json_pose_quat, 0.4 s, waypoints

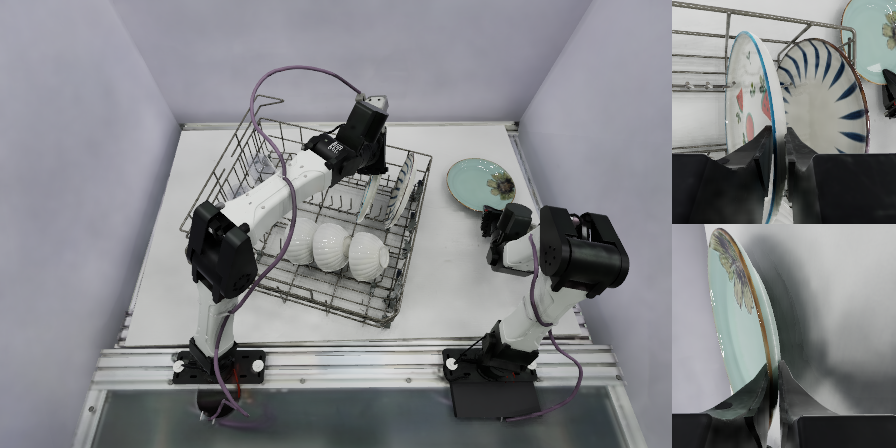R 408 -394 33, 80 -38 -46, -50 -1 -87, 6. L 418 -65 225, 66 -43 -61, -30 -90 32, 7. Camera -111 43 856, 50 0 -87, -1 -100 0
{"right": {"position": [0.408, -0.394, 0.033], "rotation": [0.228, -0.536, 0.664, -0.468], "gripper": 0.006}, "left": {"position": [0.418, -0.065, 0.225], "rotation": [0.210, 0.895, -0.074, 0.387], "gripper": 0.007}}

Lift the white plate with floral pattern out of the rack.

{"right": {"position": [0.398, -0.390, 0.025], "rotation": [0.216, -0.548, 0.664, -0.462], "gripper": 0.026}, "left": {"position": [0.424, -0.046, 0.242], "rotation": [0.319, 0.874, -0.033, 0.364], "gripper": 0.000}}
